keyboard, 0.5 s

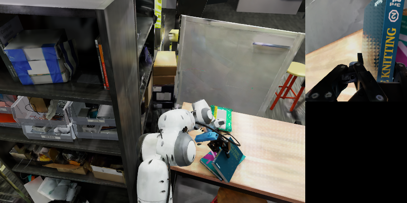R 410 954 623, 45 68 -57, -57 72 40, 40. Camera 1052, 0 66 75, 100 0 0

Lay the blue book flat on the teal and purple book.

> a32 f23 w23 z21
